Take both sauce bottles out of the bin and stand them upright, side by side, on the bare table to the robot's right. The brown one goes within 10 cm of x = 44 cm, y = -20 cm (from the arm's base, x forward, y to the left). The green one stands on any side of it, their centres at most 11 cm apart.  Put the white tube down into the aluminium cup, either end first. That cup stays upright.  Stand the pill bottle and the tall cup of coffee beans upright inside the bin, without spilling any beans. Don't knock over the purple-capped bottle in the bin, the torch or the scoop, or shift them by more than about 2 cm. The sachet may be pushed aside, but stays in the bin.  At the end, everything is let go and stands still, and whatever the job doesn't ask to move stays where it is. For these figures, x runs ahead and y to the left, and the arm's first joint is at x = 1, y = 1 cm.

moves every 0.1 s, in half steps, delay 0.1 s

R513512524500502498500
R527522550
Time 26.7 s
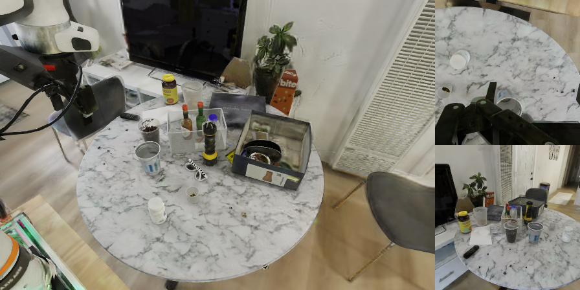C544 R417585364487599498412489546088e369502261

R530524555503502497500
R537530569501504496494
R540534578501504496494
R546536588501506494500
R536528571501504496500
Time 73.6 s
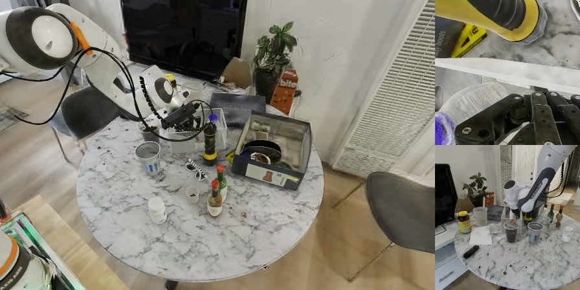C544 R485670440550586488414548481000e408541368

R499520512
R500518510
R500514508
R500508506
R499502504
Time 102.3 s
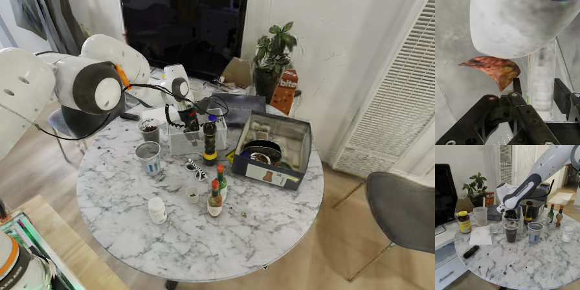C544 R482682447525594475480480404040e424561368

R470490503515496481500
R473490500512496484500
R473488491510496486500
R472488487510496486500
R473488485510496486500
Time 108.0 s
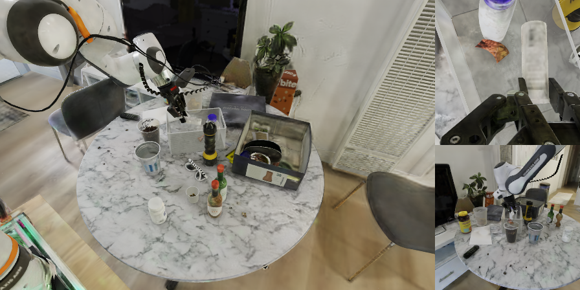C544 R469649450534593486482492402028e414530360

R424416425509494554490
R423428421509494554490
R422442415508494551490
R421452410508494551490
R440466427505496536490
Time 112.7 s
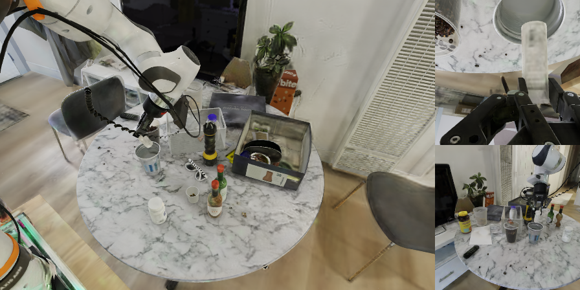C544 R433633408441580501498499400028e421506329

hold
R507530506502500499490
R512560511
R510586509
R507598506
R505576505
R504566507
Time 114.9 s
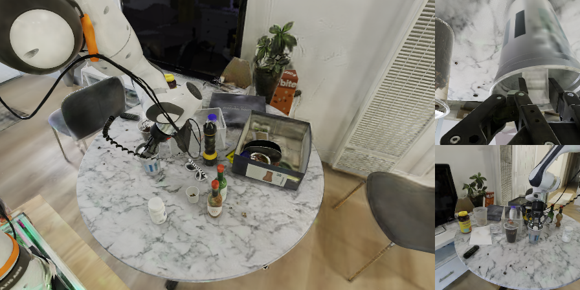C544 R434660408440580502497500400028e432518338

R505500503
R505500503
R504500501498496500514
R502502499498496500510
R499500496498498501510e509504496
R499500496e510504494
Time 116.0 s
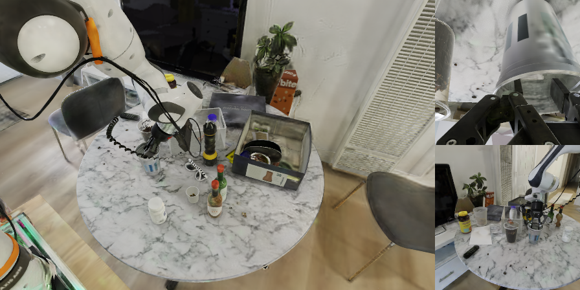C544 R435660409441580500499500400038e433520338

hold
hold
hold
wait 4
R508468500
R516436500
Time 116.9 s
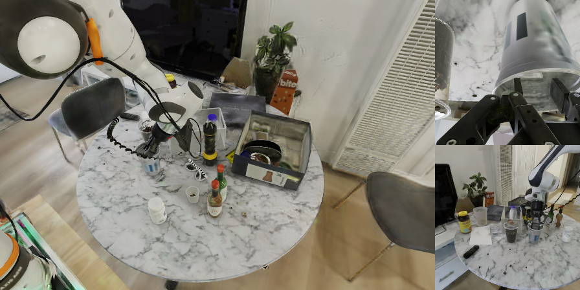C544 R435660409440580500498499400038e433519337

R518412476500508494505
R517398449497518487505
R514420417496526483510
R506446394495530480506
R505472390497532481505
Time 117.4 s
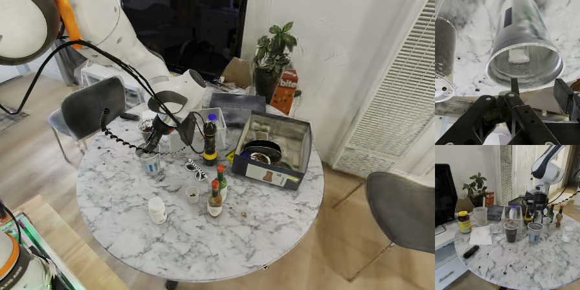C544 R439649404443582502492497400047e428512332

R512494392497534479507
R518506393498536477507
R524508395498536475507
R517502424499528479500
R521500425499526479507
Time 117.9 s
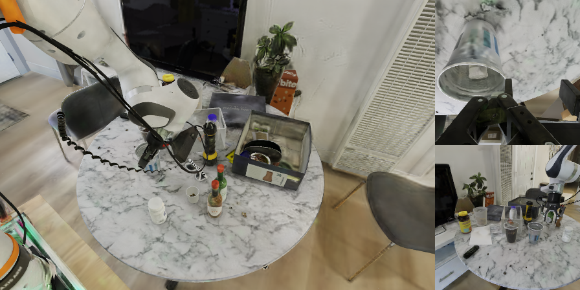C544 R442649386452587508474494404056e420503323

R525502424499528479507
R532506413499532477505
R524502428500526482500
R525502424501528480507
R527500426499526479507
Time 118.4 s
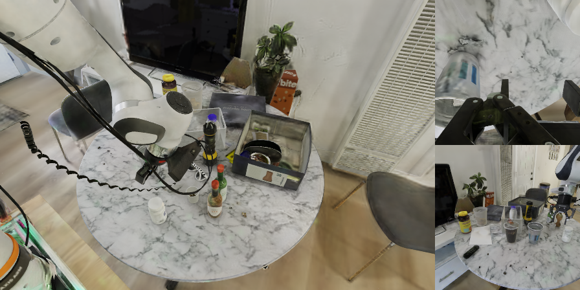C544 R447652373460591511460494409064e416500318

R527500424499526479505
R526500428499524481500
R519494447500520484500
R515494456502516484500
R513492462501514486500
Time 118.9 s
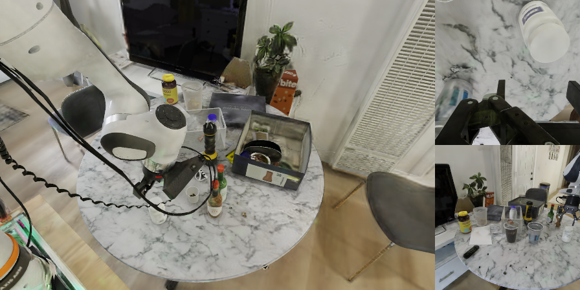C544 R451654362468594513449495414070e414498315

R513492464501514486500
R515492465501512486500
R514492468501512486500
R514490470501512488500
R514490470501510488500
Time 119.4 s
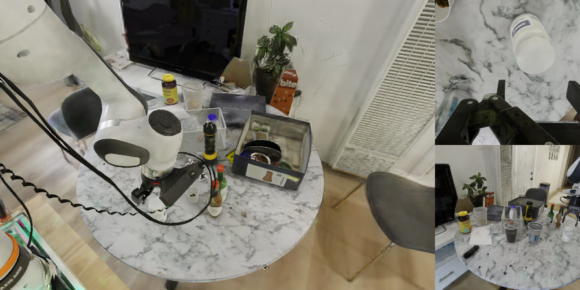C544 R452655358472595514444496417070e412497314

R514490470501510488500
R512490476503510488500
R509490482502508490500
R508488485502506490500
R507488487502504490500
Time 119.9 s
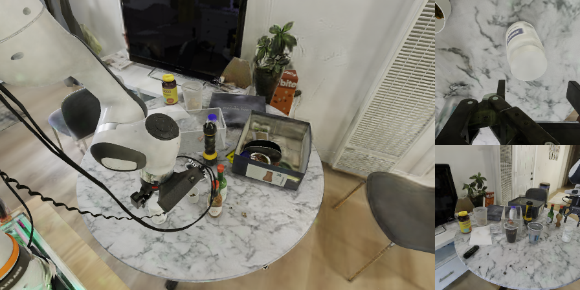C544 R453655355474595514442496419070e412497313

R509488490502504490500
R509488490502504490500
R504490491502504492500
R502492492
R499494496
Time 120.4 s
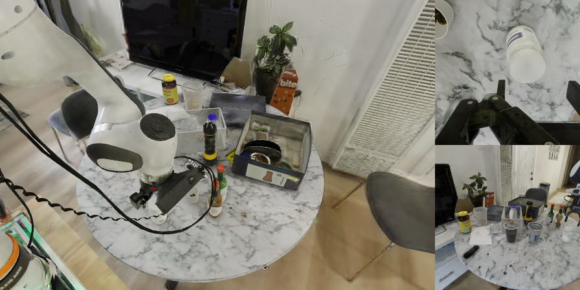C544 R454654354477596515440499420070e410496312

hold
hold
R501504504
R501504504
R501504504
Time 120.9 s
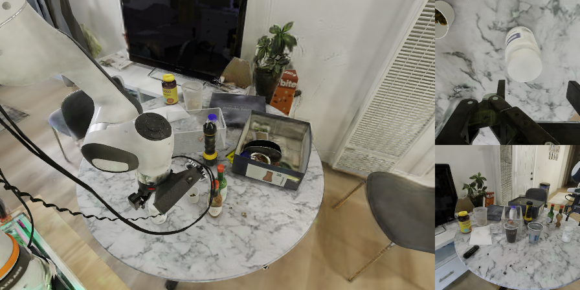C544 R454653353479596516440500420070e408496312

R501504502
R501504502
R501504502
R501504502
R501504502
R501504502
R501504502
R503504503
R503502503
R503502503
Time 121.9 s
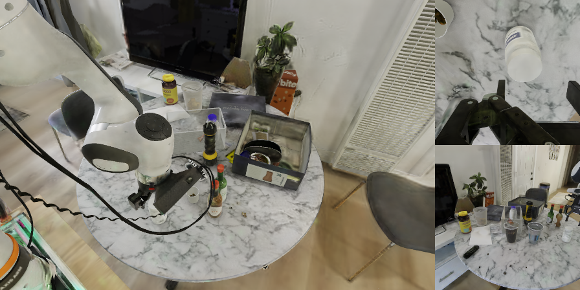C544 R454654353478596516440500420070e409496312

hold
hold
hold
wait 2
R504508501495500495500
R507516504493500488500
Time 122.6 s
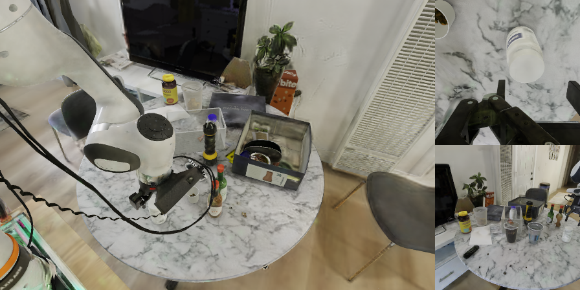C544 R454654354479596516440500420070e410496312

R507532506491500487500
R500540502490500489500
R496544499489498493500
R495536497491500496500
R495530497494500499500
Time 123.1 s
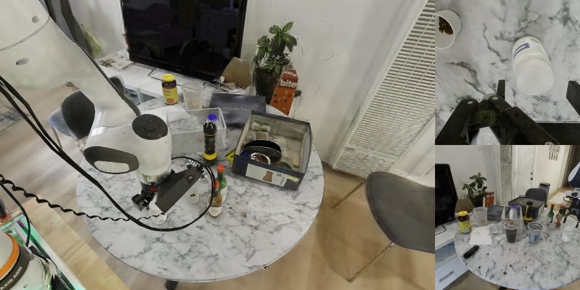C544 R456659354485598513440501420070e413498316

R498524501
R499520504
R499520506
R499522506
R499520504
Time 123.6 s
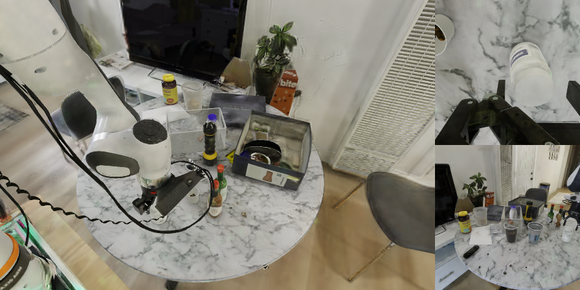C544 R456663354486598511440500420070e417500318

R499514504
R499508504
R499502504
R499500504
hold
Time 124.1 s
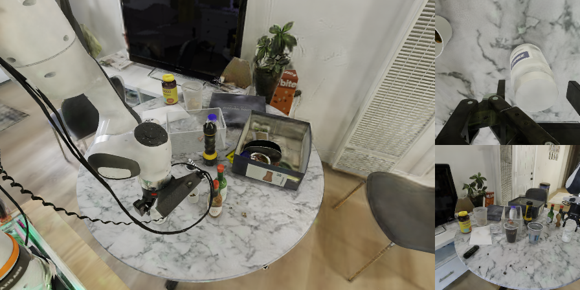C544 R455665354486598510440500420070e419502320

hold
hold
hold
hold
hold
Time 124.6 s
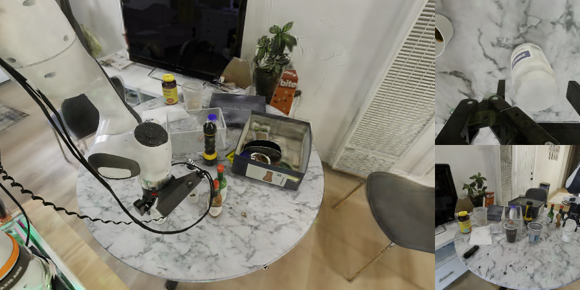C544 R456665354486598511440500420070e420502319

hold
R498500500500500500460
R498500500500500500460
R498500500500500500460
R500500500498500500460
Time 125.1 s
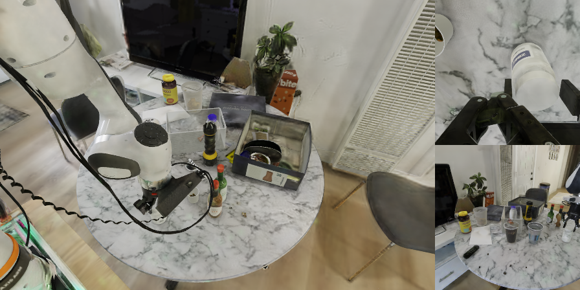C544 R456665354486598511440500420053e420502319

R500500500498500500460
R500500500498500500460
R500500500498500500460
R500500500498500500460
hold
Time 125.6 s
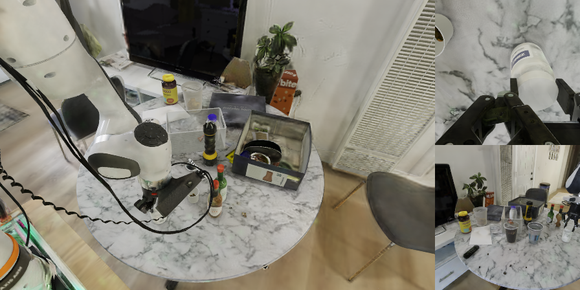C544 R456665354486598511440500420046e420502319

hold
hold
hold
R492466498500500502490
R486432497499500504490
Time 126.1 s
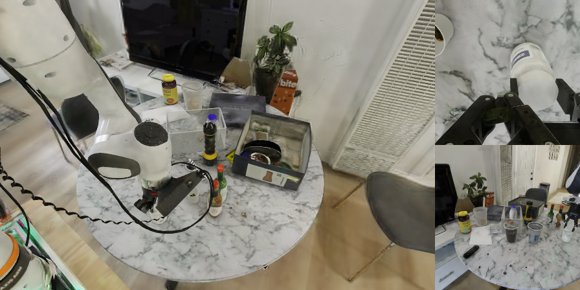C544 R456665354486598511440500420046e419501319

R493402529499506504490
R500380560499514504490
R503386579500518502490
R505400588500518502490
R506420584500518502490
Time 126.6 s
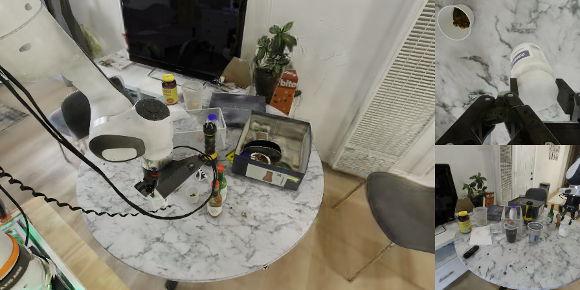C544 R457653363486598511436499423046e410497315

R501446556499514504490
R503454556499514506490
R504454561497516505490
R508448576497518503490
R504458561497514503490
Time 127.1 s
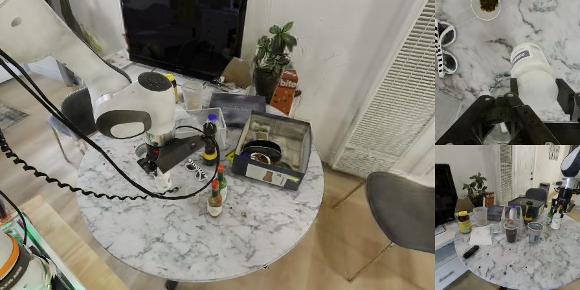C544 R459644376488598513429500430046e407496314

R503460565497514503490
R504464567497514505490
R509460579497516505490
R507470564497512505490
R508472568497514505490
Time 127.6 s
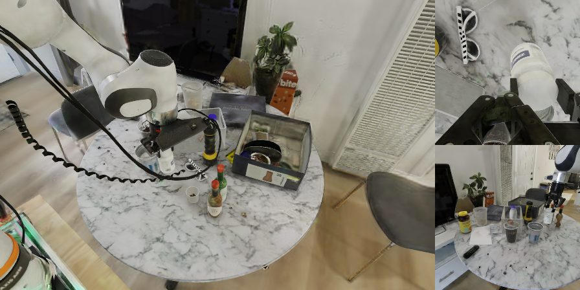C544 R461636389490599514423501437046e406496316

R507474572497514505490
R508470582497516505490
R506476565497512505490
R507478570497514505490
R508478574495516505490
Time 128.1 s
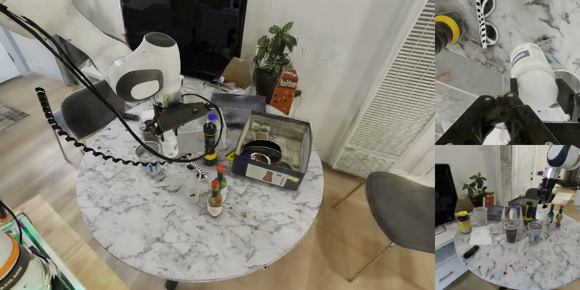C544 R463632403491598515417501444046e409498319

R510476585495518505490
R506480567495512505490
R509480570497512505490
R511482573495514505490
R514478584495518505490
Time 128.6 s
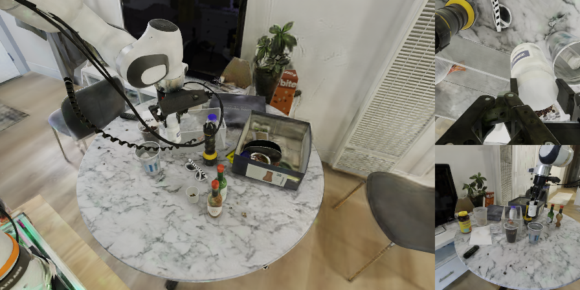C544 R464628416492598516413501451046e412501324

R510484566495514505490
R511488571495514505490
R517492574495516503490
R520494585495518503490
R517496566495514503490
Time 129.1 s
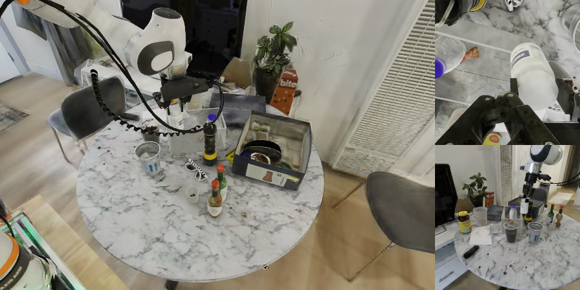C544 R466625430493598517409501460046e416505330

R518506568495514503490
R523512572493516502490
R527518583493518502490
R521514567493514502490
R523530565493514502490
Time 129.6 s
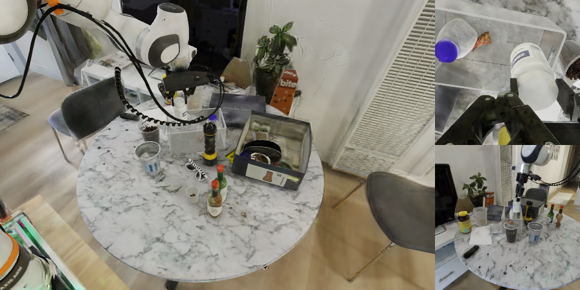C544 R468626444495598518405501468046e420511338

R524544562493514502490
R526552560493514502490
R529566559498512500490
R532576553500508498490
R531566543503506497490
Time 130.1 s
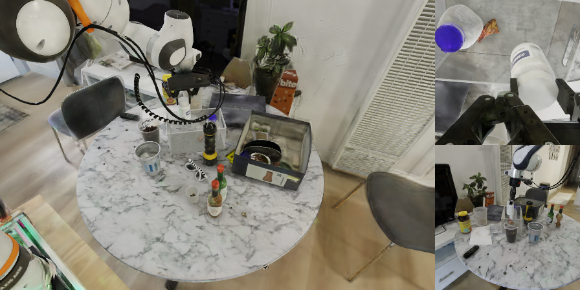C544 R470634456495598518403500475046e424521347

R527574533503504497490
R523580524
R518564517
R517566515
R519566515
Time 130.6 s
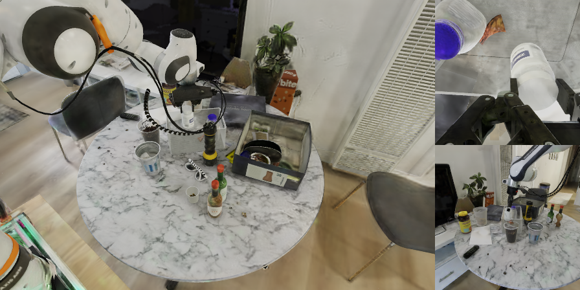C544 R472648460496598519403500477046e428530353

R517548513
R517550513
R518546511
R518544511
R521540507497500497490
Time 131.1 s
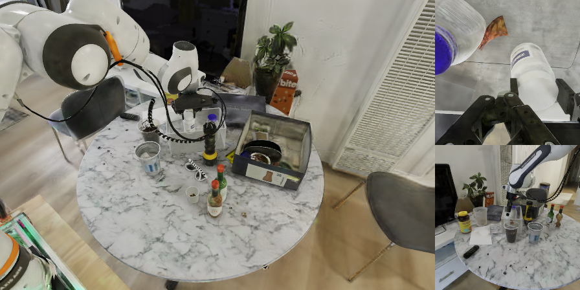C544 R473657462496598519403500477046e429537356

R523534506
R521524505
R524516504496500499490
R526510504
R526508504
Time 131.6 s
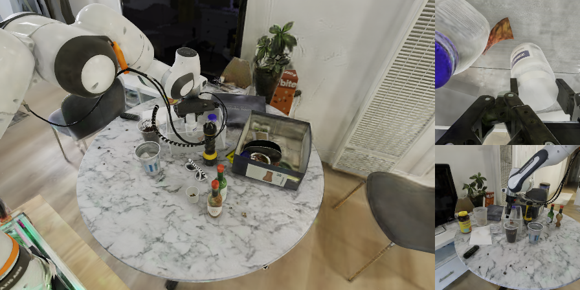C544 R475663463496598519403501478046e431542358

R522508501
R515506499
R511502499
R507500498
R507500496
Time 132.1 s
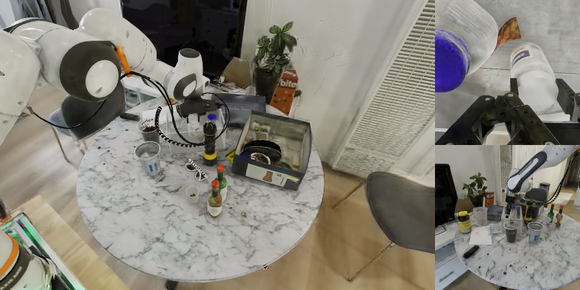C544 R478663464497598519402501478046e431544359

R505506495
R505512495
R503512495
R503512495
R501512494
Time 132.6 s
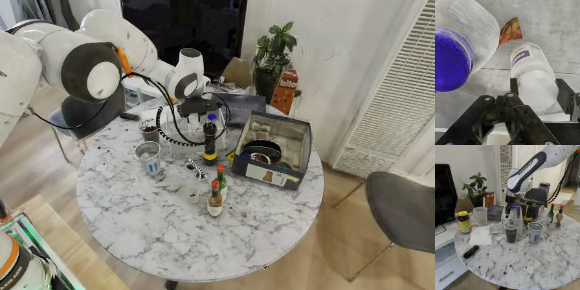C544 R478664464496598518402501478046e431545359

R501512494
R501512494
R501512494498498500515
R501512494498498500515
R501512494498498500516
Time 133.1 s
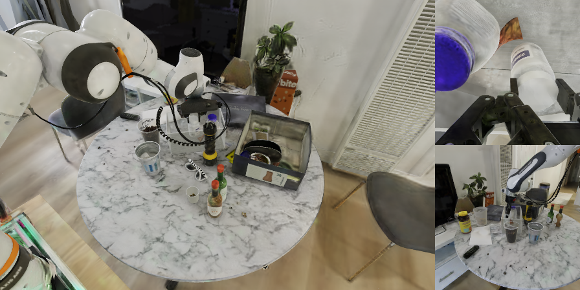C544 R478664464497598518402501478049e431545359

R501510494498498500510
hold
R502492500
R501490502
R500492500
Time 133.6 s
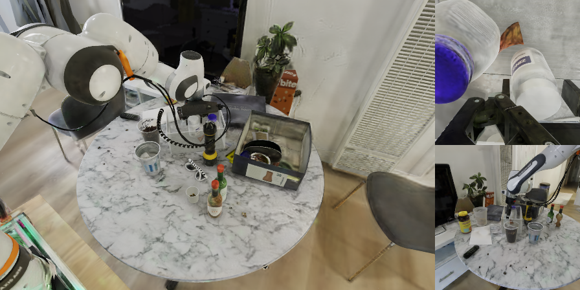C544 R478666463497598517403501477061e432547360

R499494498
R497496495
R497496495
R497496495
R497496495
R497496495
R497496495
R497496497
R497498497
R497498497
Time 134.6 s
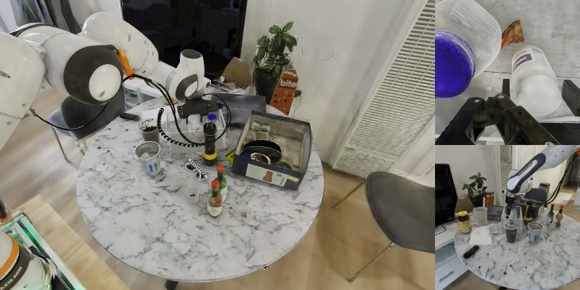C544 R479665464497598517403501477061e432547360

R497500495
R497500495
R499500496
R499500498
hold
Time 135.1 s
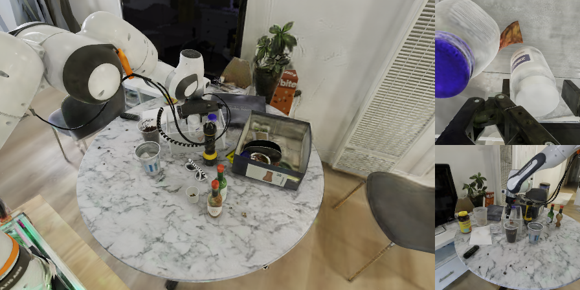C544 R478665463496599517403500477061e431546360

hold
hold
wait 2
R501466502
R501432502
R493404496500510502500
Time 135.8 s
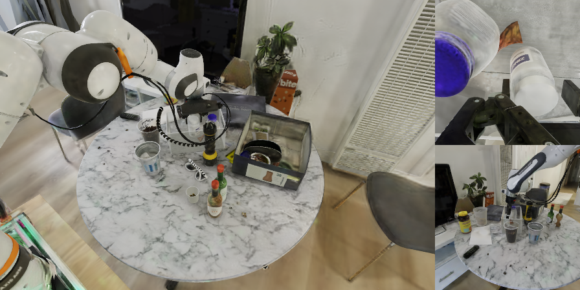C544 R478664463497598517403501477061e431544359

R481386487499518506500
R462410472496532509495
R446438462495544511495
R435470455493550513493
R431486454493554513500
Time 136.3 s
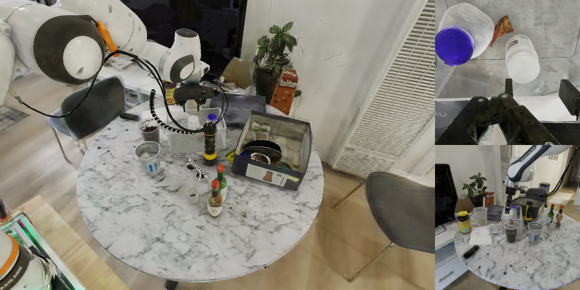C544 R475647462497599517400499490056e427533355

R432492456495554511494
R436492459498556510500
R437492462500556510493
R437492462500556508500
R437492464500556508494
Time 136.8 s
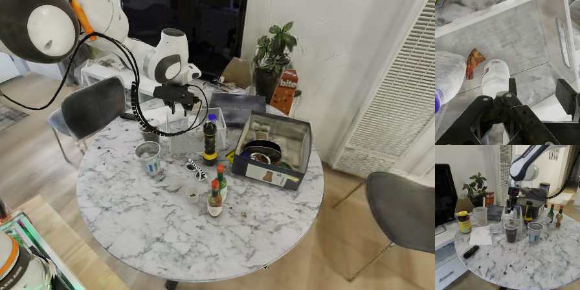C544 R464646453495599513403492523047e420524352

R436492466500556508500
R436492468500556508493
R438492468500556508500
R438492468500556508494
R439492471500556508500
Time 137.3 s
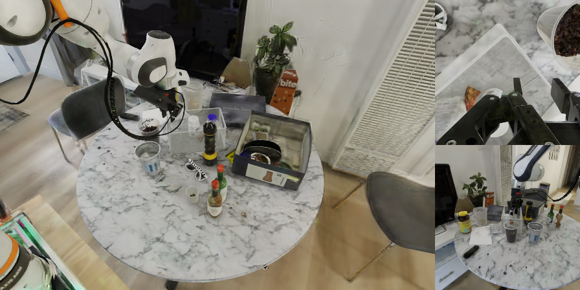C544 R453646445494599511416489553039e414517349

R455492483503542505500
R460492488503536505500
R463492493503534505500
R466492496503532505500
R469492501503528503500
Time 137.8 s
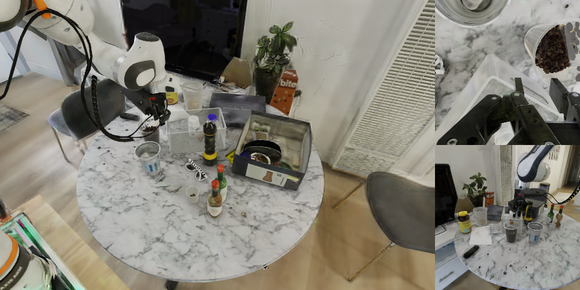C544 R445646439492599511432487573036e409512346

R472492503503524503495
R476492506504520501495
R478492507504520501500
R479492509504520501500
R479492509503518503500
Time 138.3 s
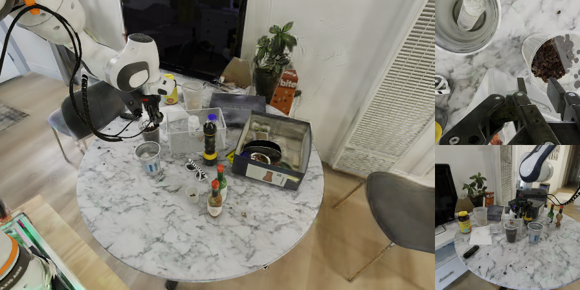C544 R441646436492599510442487581030e407510344

R483492512504516501500
R488492516506512501500
R491494518506508500500
R493494521506506500500
R495494521506504500500
